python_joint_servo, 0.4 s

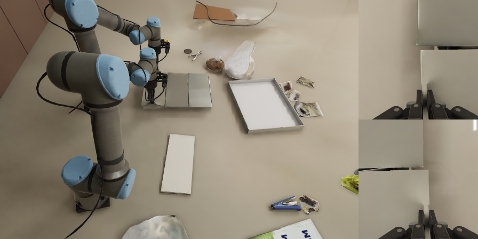R joints -24 -107 -109 -54 92 80, 333 141 93, 0 -1 -100, -23 -97 1, 9. L joints -53 -90 -128 -52 92 50, 405 446 96, 0 0 -100, -23 -97 0, 9. Camera 280 -787 977, 15 64 -75, 98 -22 0
right.servo_j([-0.412, -1.865, -1.900, -0.942, 1.599, 1.390])
right.gripper.move(0.009)
left.servo_j([-0.934, -1.578, -2.232, -0.908, 1.598, 0.873])
left.gripper.move(0.009)

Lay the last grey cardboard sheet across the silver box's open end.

right.servo_j([-0.407, -1.885, -1.900, -0.921, 1.599, 1.396])
right.gripper.move(0.000)
left.servo_j([-0.925, -1.593, -2.242, -0.883, 1.598, 0.873])
left.gripper.move(0.000)
